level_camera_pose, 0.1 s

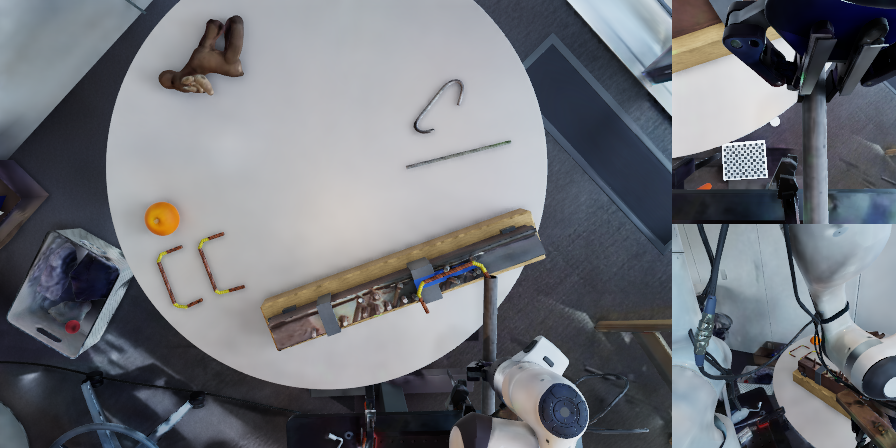R 306 967 -422, 1 97 -23, 100 0 2, 27. Camera 1100, -1 99 -13, 100 1 0
R576742144501597477600500502027

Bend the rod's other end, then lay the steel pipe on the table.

R582739145504596473599500515000
